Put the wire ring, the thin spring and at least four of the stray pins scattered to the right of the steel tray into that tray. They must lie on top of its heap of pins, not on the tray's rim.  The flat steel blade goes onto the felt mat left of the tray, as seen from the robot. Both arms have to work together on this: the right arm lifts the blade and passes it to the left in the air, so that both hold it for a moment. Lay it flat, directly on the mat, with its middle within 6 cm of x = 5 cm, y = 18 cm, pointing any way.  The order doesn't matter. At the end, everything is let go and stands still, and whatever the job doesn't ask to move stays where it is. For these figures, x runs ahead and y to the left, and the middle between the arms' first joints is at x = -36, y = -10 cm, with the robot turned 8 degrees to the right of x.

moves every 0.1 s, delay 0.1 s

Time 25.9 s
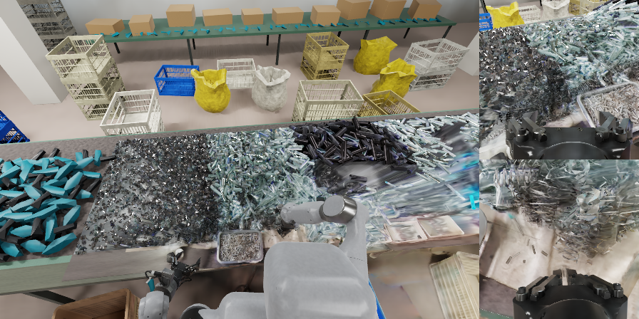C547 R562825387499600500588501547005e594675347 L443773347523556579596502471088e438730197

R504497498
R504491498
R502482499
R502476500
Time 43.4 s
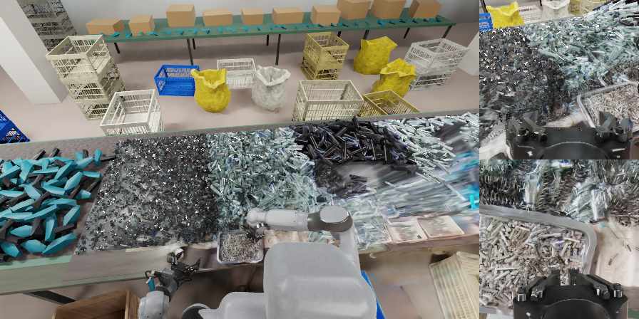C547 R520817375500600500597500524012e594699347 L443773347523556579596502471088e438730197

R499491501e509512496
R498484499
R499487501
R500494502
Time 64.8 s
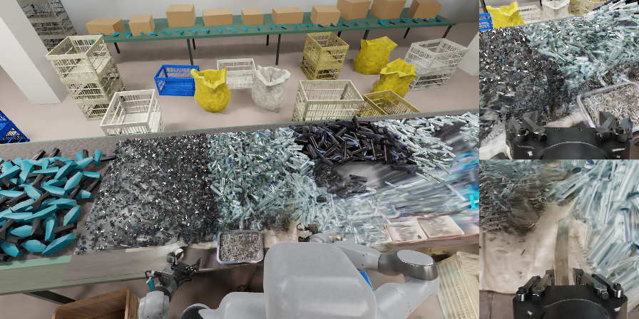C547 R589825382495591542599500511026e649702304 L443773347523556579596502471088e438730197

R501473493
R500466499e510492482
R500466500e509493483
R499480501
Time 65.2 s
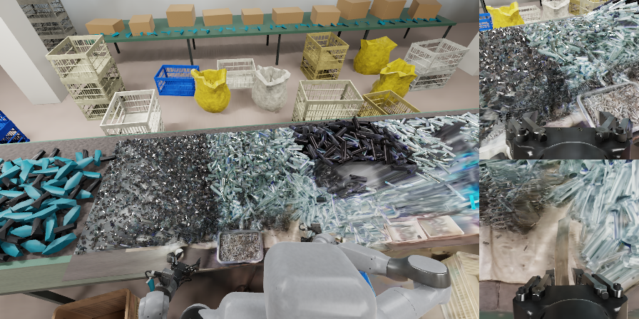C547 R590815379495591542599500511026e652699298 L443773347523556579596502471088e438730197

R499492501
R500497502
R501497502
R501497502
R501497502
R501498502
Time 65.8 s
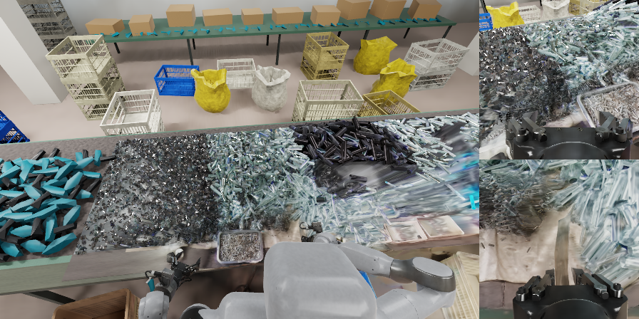C547 R590812379495591542599500511026e653698296 L443773347523556579596502471088e438730197

R501499501
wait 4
R493493497500495500490
R485487494500490500490
R475483491500485501490
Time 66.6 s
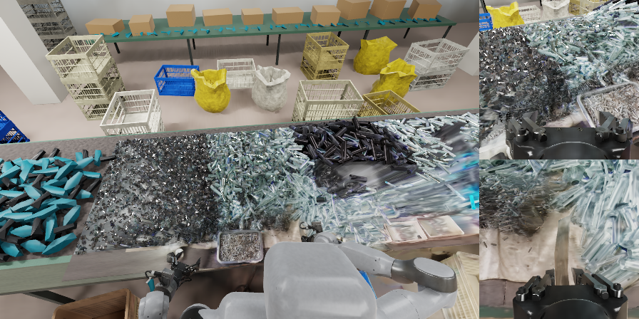C547 R588810378494591542599500515026e653698296 L443773347523556579596502471088e438730197

R470483489500482501490 Le488487498
R467486489500482500490 Le485485498
R465490491500482500490 L501502498
R461495492499482500490 L506503503499504501460
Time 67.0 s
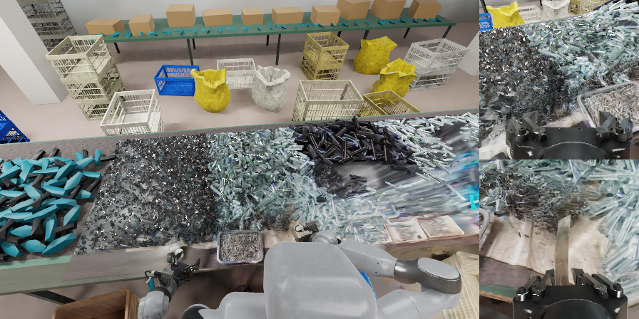C547 R575803375482590539591500542026e653695296 L443773347523557579596502471088e434727198

R462498494499482500490 L511505506497509503460
R475500496500489500490 L508503506498507503466e464484512
R478501497500490500490e491490519 L511504508498509504485e456480519
R469501495500485500490e487487526 L518510508495514505495
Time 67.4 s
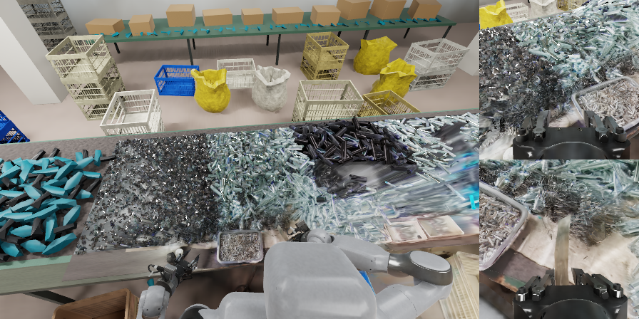C547 R564802373476591535582500557026e651695302 L447774349528559575592505462047e426725202

R476499498500488500490 L513508507496510503500
R478501498500489500490 L513506508497510504500
R470502496500485500490 L518509509495514505500e451477541
R475501496500489500490e484486524 L513505509497511504500e457474535
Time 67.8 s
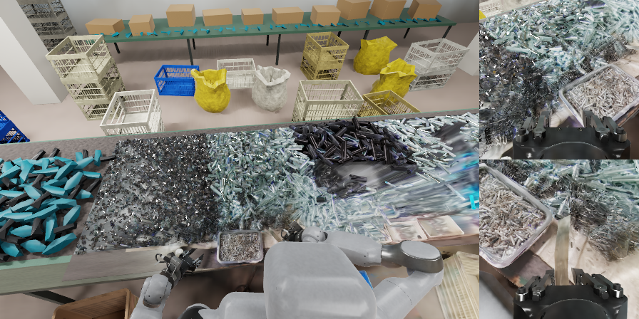C547 R551802371468590529567501574026e645691311 L454777352538566564582507444044e410720214

R478501497500489499490e482482525 L512508508496511504500
R472500496500485499490 L518511508494514505500
R477500498500489500490 L513507508497511504500
R478501498500490500490 L514507508497511504500e470469545
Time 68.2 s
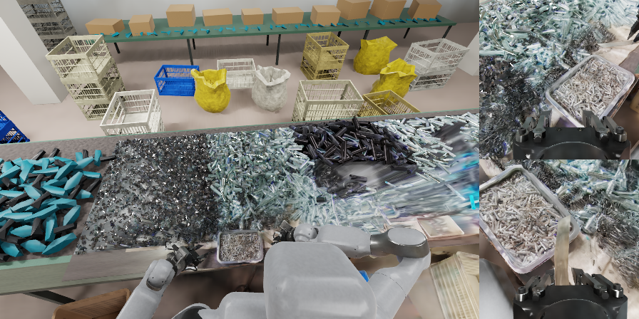C547 R541802370464590523555500584026e638686321 L459780355543572554572509431044e395712231

R471501496500485499490e472483528 L518510509495514505500e465457563
R476500497500489500490e474479525 L512508507496511505500
R480500499500489499490 L512508508497510504500
R473502495499485499490 L518510510495514505500
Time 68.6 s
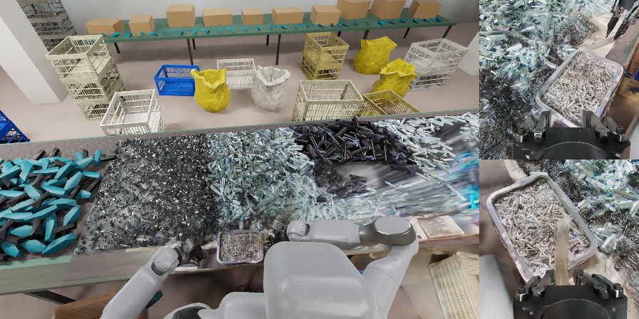C547 R532802369461590518542500591026e631682328 L464783357547577544560509420044e387701248

R476500498500489500490 L512507509497510505500e489451561
R478500500501490500490e474488517 L508510507497510506500
R470501497500485500490e465486521 L517514505494514505500
R477500498500488499490 L508512505496510505500
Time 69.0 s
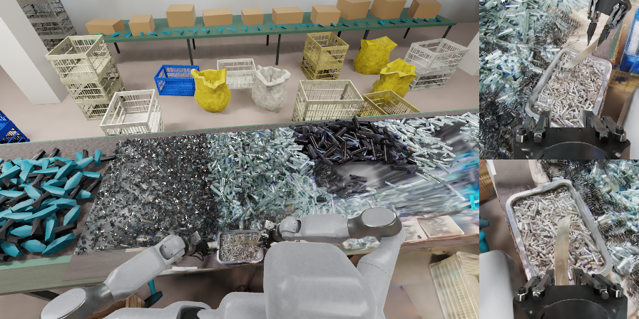C547 R518801367458590508521501598026e620679336 L472785361549582529541507409044e385680276

R480501500501490499490 L509514504496510505500
R474501497500486500490 L515515503495512505500
R476500497500489500490e472493513 L513511506497510505500
R482500501501492500490e476493510 L511512502497508503500
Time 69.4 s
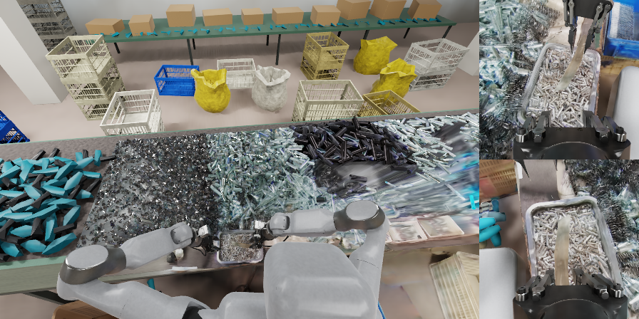C547 R509801366457590502505500600026e609677342 L475789362546587518527506404044e392666298

R483501498500491499490 L513512501497508503500
R484501498500491499490 L512511502497508503500
R487501501500493500490 L511510501497506502500
R491501500500496500490 L508508502498504501500
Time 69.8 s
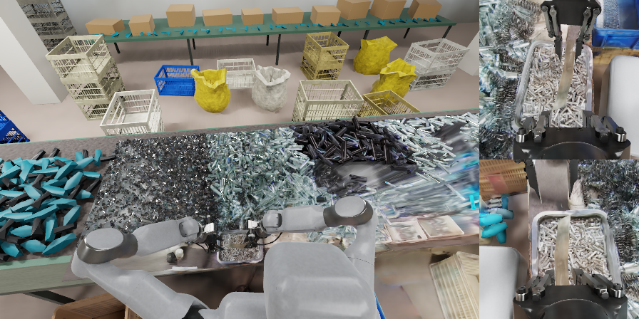C547 R503801365457590497494500600026e601675345 L478793363543590509516503401044e398663309

R492501500500497500490 L509507501499503500500
R492501498500496500490 L508506501499503500500
R492501498500496500490 L508506500499503500500
R493501498500496500490 L508505501499502501500
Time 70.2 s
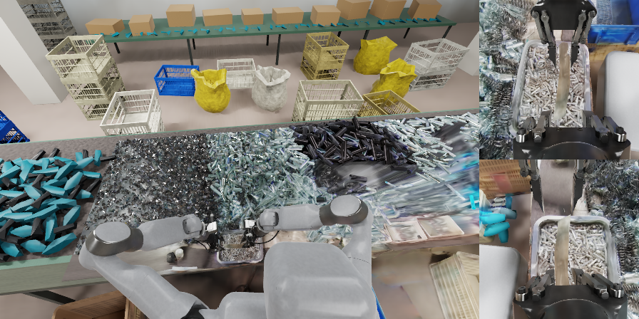C547 R501801366458590496490500600026e599675346 L480794363543590506511501401044e401663313

R493501498500497500490e498507502 L508506500499502501500
R493501498500497500490e499509501 L509506500499503500500
R495501497 L507505499
L506504500
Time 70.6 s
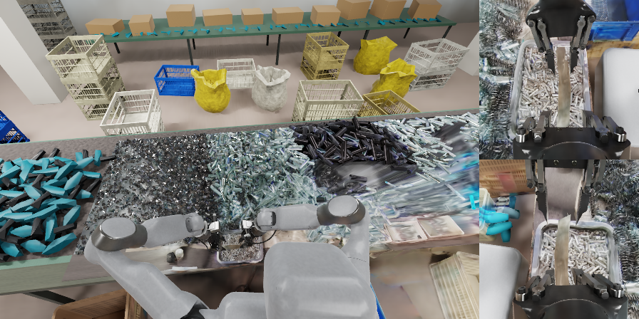C547 R498801365458590494486500599026e597677346 L481795363542591503508500400044e403662316

L506503500
L506503500
L506502500
L506502499
L504502500
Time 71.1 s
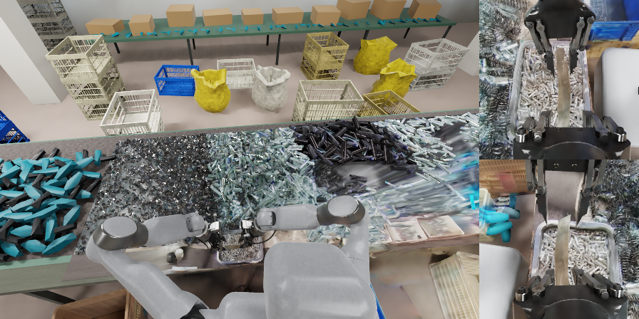C547 R498801365458590494486500599026e597677346 L481796363542591503507500400044e404663317

L503501500
hold
hold
hold
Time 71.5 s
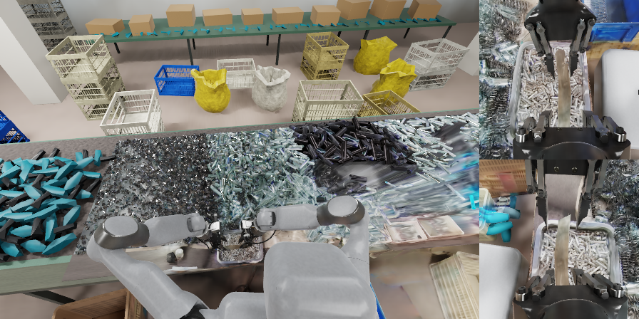C547 R498801365458590494486500599026e597677346 L482796363542591503507500400044e404663318

hold
L502506500
L504511501
L504512501
L503509502
L503507501
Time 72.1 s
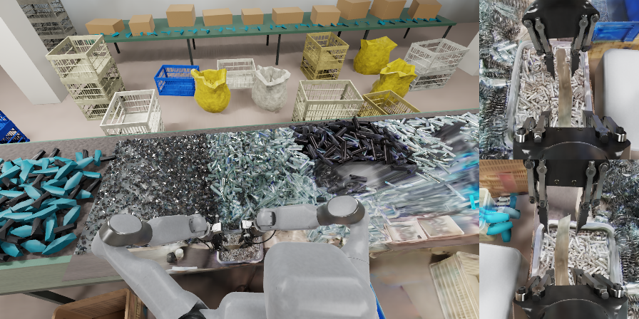C547 R498801365458590494486500599026e597677346 L484800363542591503507500400044e406665320

L503506501
L503506500
L502506501
L502506501
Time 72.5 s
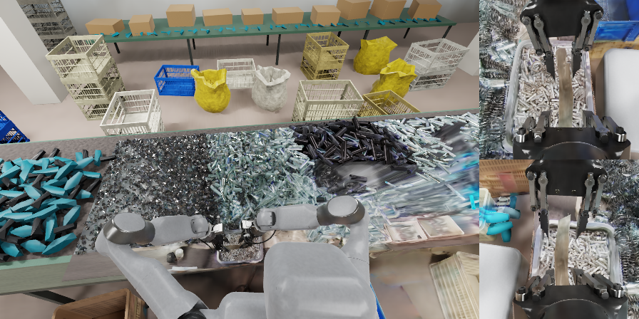C547 R498801365458590494486500599026e597677346 L485802363542591503507500400044e407666322

L501503501500500500480
L500502500500500500480
L500501500500500500462
L500500500500500501472
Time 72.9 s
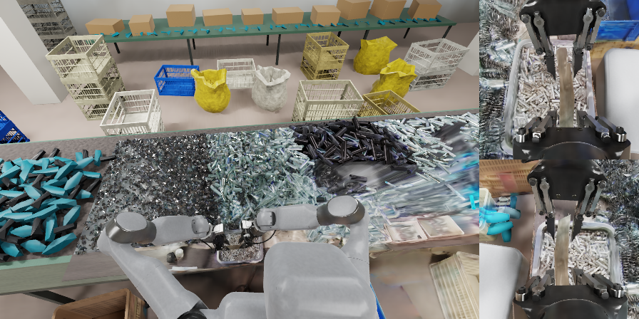C547 R498801365458590494485500599026e597677346 L486803364542591503507500400027e407667323

L500500500500500501475
L500500500500500500475
L500500499500500500475
hold
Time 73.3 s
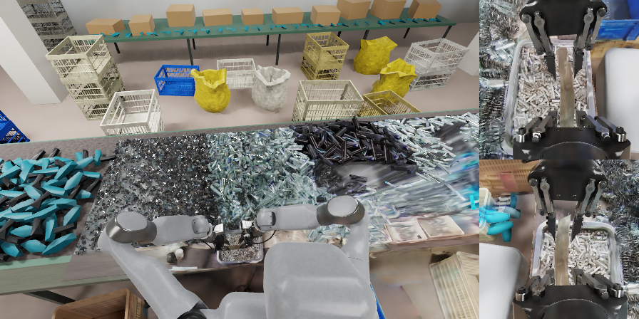C547 R498802365458591494485500599026e597677346 L486803364542591503507500400026e408667323

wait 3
R500499501500500500521
R500499501500500500521
R500499501500500500518
R501498500500500500505 L499500502
R507489500 L499500502
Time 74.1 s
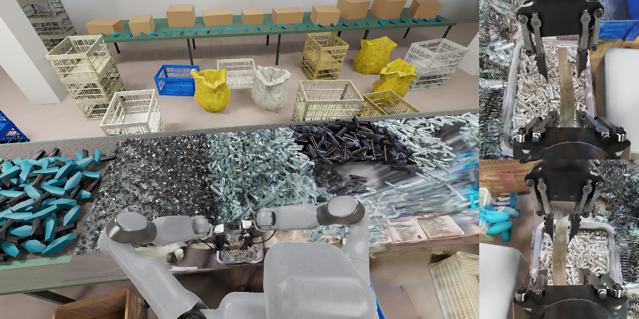C547 R498801365458590494486500599045e598676346 L486803363542591503507500400026e407667323

R513479500
R524480500 L488502499
R532485498e530490487 L478504497
R529492497e525495489 L478505497
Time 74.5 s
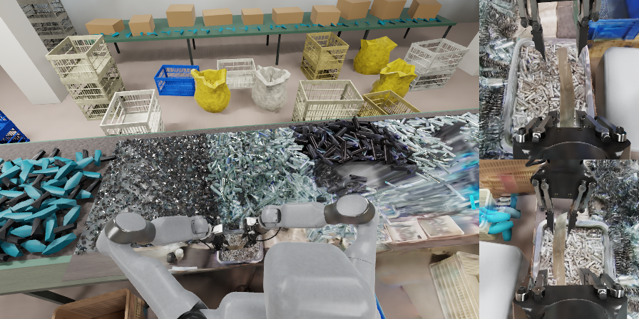C547 R504794366457590494486499599045e603672343 L483804363542591503507500400026e406667322

R526494497 L476505497
R529494496 L469505496
R533496497 L464507495
R531496496 L464507495
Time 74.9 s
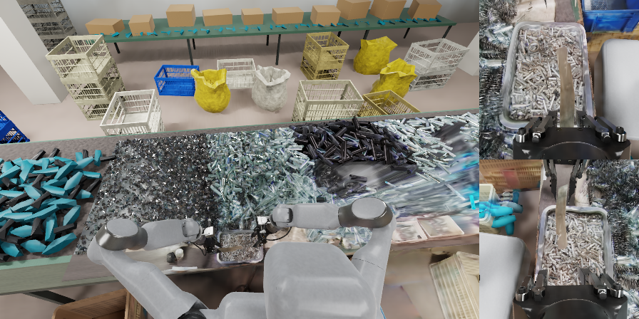C547 R518791365458590494486499599045e615669337 L471806361542591503507500400026e401668315

R530495496 L464507495
R530495497e525500484 L464507496
R523496497e520503487 L464507496
R516498497 L463507496
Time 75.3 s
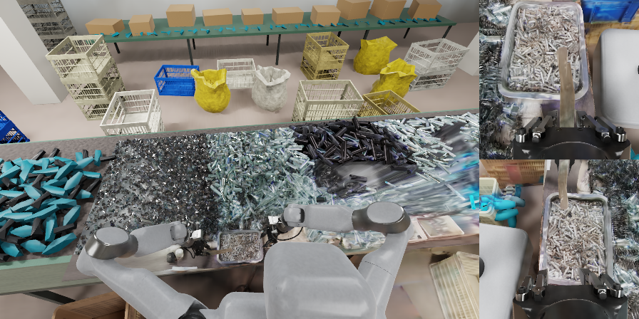C547 R529789364458590495486499599045e622667332 L457809358542591503507500400026e396669308

R513498497 L463507495e488509481
R509499499 L464510495e490510484
R504500499 L468512497
R501501498 L471513496
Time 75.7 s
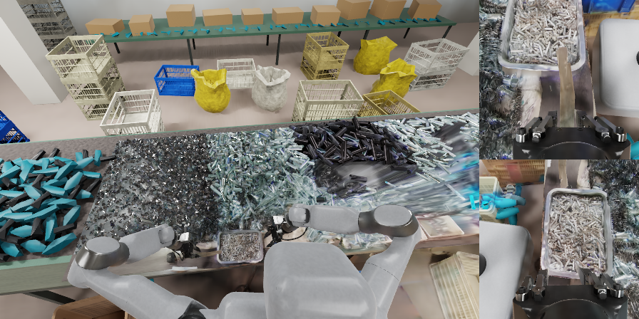C547 R532789364458590494486499599045e626667330 L445812357542591504507501400026e393671303

R501501498 L482508496
L489511497
L493514498
L492515498
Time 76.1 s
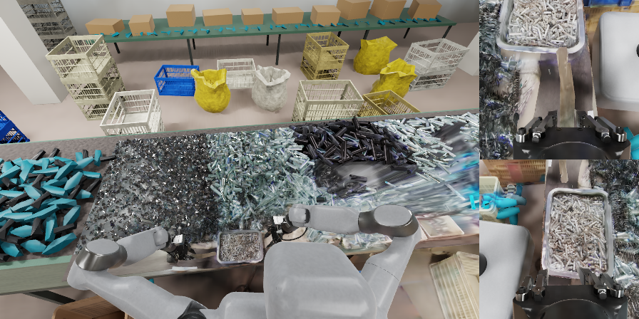C547 R532789364458590494486500599045e626667330 L438816356542591503507500400026e392673303

L495512500
L497509501
L498507501
L499507501
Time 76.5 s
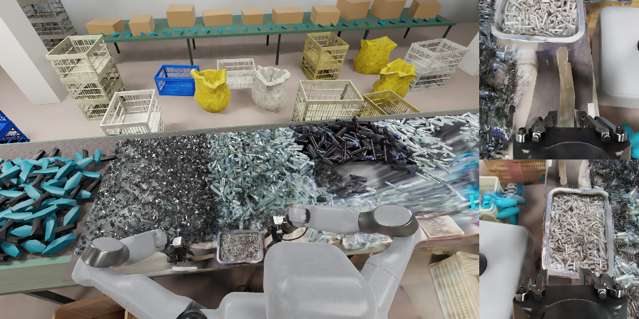C547 R532789364458590494486500599045e626667330 L436820355542591503507500400026e393675305

L500507501
L500507500
L500506501
L500505501
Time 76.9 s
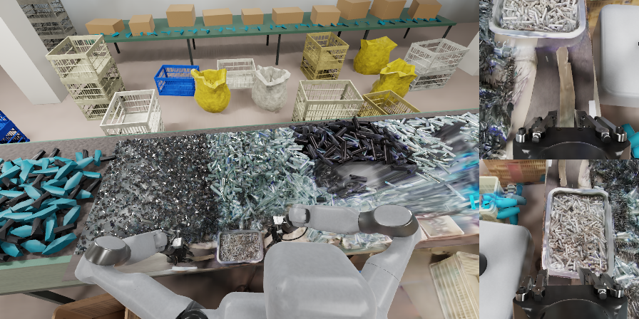C547 R532789364458590494486500599045e626667330 L435823355542591503507500400026e394677307

L501503501
hold
hold
L501500502
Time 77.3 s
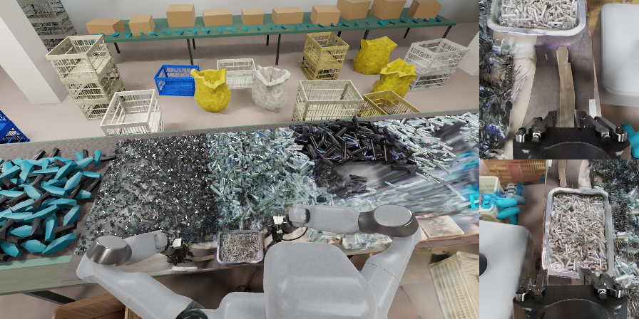C547 R532789364458590494486500599045e626667330 L435824355542591503508500400026e394677307

L501500502
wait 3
L501500500500500500517
L500500500500500500517
L500500500499500500515
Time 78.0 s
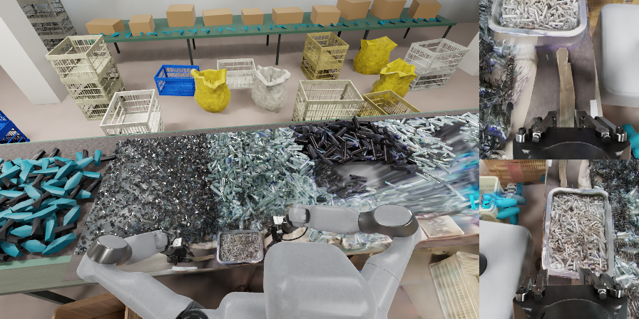C547 R532789364458590494486500599045e626667330 L435824356542591503507500400037e394677307

L500499499
L495486499
L491474499
L490463501
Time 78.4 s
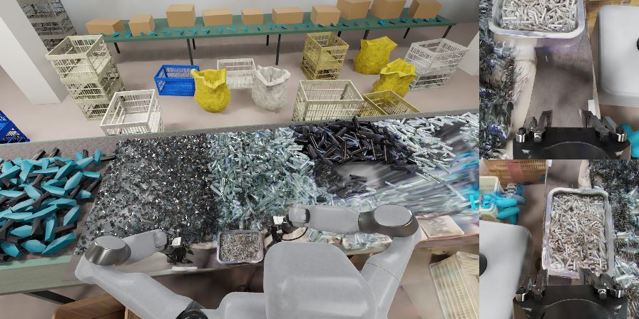C547 R532789364458590494486500599045e626667330 L434819355542591502507499400041e393675303

L493456500
L496459502
L498466503
L499482501e493502479
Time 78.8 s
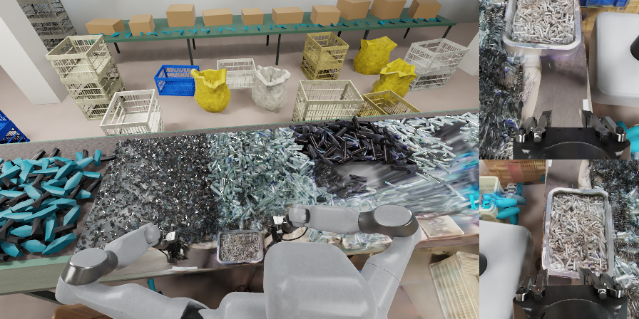C547 R532789364458590494486500599045e626667330 L431805355542591502507499400041e389671293

L500494500e496504489
hold
hold
hold
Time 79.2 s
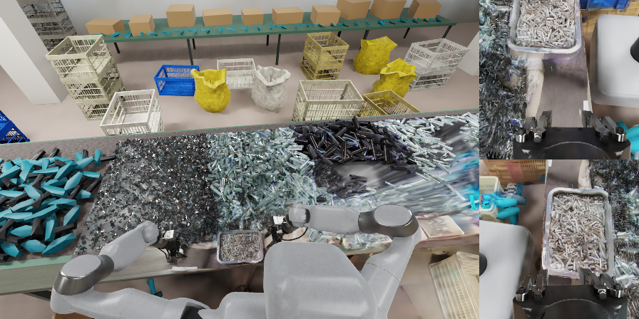C547 R532789364458590494486500599045e626667330 L431802356542591503507500400041e387672289

hold
hold
hold
hold
hold
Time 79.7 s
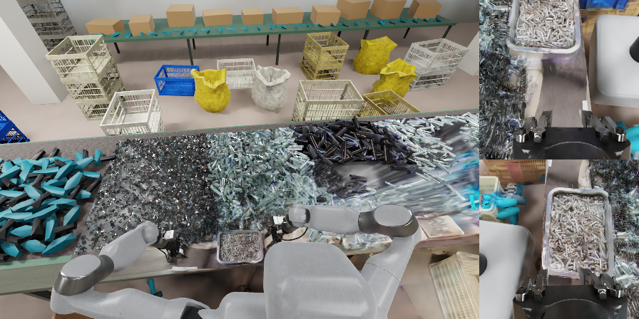C547 R532789364458590494486500599045e626667330 L431802355542591503507499400041e387672288

hold
hold
hold
hold
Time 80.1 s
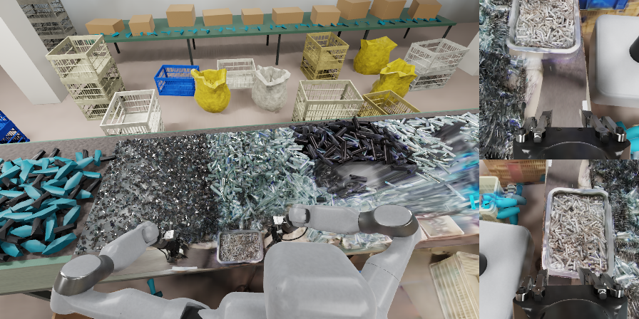C547 R532789364458590494486500599045e626667330 L431802355542591503507499400041e387672288

hold
hold
hold
hold
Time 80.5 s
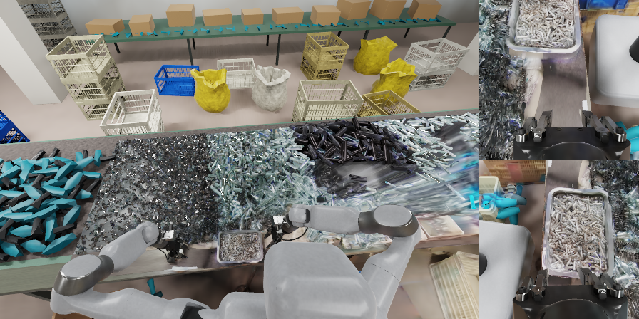C547 R532789364458590494486500599045e626667330 L431802355542591503507499400041e387672288

done
